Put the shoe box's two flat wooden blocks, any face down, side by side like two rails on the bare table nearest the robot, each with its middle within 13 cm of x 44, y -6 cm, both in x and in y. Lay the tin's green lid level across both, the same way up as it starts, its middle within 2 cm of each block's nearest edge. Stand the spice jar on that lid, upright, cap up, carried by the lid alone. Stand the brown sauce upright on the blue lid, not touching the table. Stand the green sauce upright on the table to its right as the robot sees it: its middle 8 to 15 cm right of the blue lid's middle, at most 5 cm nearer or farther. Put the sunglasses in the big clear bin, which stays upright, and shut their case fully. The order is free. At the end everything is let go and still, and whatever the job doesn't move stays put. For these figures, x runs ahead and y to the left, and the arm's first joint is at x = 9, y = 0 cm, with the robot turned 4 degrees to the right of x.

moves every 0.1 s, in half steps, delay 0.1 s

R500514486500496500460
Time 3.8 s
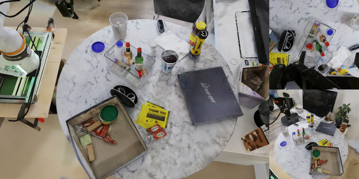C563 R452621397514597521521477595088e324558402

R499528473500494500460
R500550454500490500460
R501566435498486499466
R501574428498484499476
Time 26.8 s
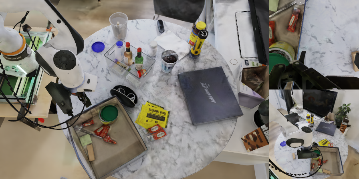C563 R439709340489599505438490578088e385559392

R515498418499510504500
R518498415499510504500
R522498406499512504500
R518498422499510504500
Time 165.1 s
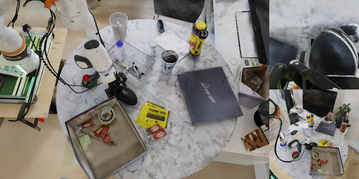C563 R484741364533590472552507585088e424591406

R494458508
R489440512
R483424515
R474404521
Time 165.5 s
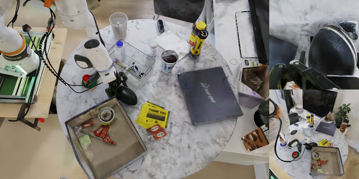C563 R486736365535589471552507585088e422588408

R465390522
R463380528503500509500
R466374532505502518500
R470386535508506527500
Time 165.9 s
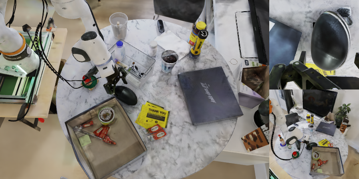C563 R484724364532589468553511584088e414580415

R479404544511506527500
R484408547510508534500
R489418536508510535500
R493424524505512535500
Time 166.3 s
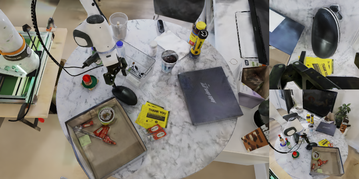C563 R484709371517594472553515583088e402572429

R494450508502510526500
R490476493499508516500
R486496485498506510500
R481504485496504509500
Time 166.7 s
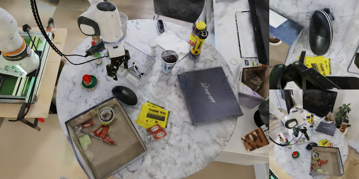C563 R485702374509596473554518582088e397571434

R481506489497504508500
R484504491498504506500
R489502495
R494500498
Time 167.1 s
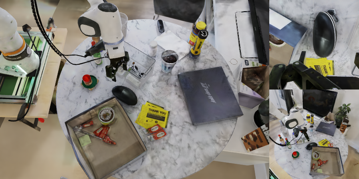C563 R483703372506596471555521581088e397571435

R496500499
hold
hold
hold
